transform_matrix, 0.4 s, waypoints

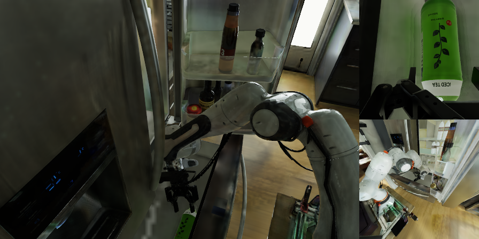R 474 -31 106, -47 54 -69, 85 9 -51, 74. Camera 272 430 1066, 32 -66 -68, -90 -44 0
matrix: 0.216 0.853 -0.475 0.474 0.833 0.092 0.545 -0.031 0.509 -0.513 -0.691 0.106; gripper: 0.074

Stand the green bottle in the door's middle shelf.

matrix: 0.232 0.848 -0.476 0.448 0.824 0.088 0.560 0.007 0.517 -0.522 -0.678 0.056
